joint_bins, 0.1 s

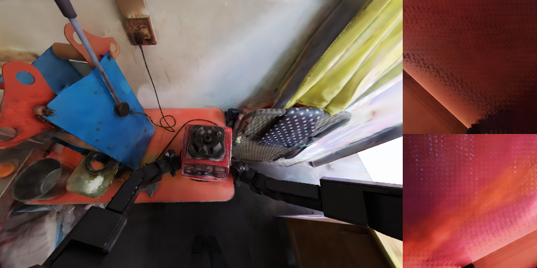R joints -19 39 88 -81 -36 -12 -17, 395 -100 742, 54 71 -45, 81 -58 5, 0. L joints -5 -19 -16 75 3 -39 4, 439 114 757, 55 -73 -41, -78 -63 6, 0. Torso joints 21. Base. Camera 219 26 1381, 50 0 -86, 0 -100 0

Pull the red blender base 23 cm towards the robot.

129 128 128 128 129 125 129 0 127 127 129 128 128 129 129 0 128 128 128 128
